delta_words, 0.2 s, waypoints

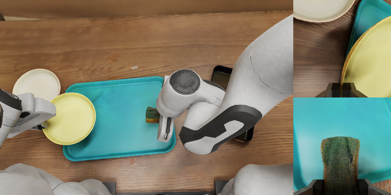R 35 813 244, -14 99 1, 15 2 99, 40. L -376 800 205, 39 92 -8, 89 -35 30, 2. Camera 905, -3 93 36, 100 3 0

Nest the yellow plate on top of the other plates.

R right 81 up 4 away 33 tipaway 1 cw 2 close 40 L left 72 down 4 away 58 tipnear 2 cw 5 close 2
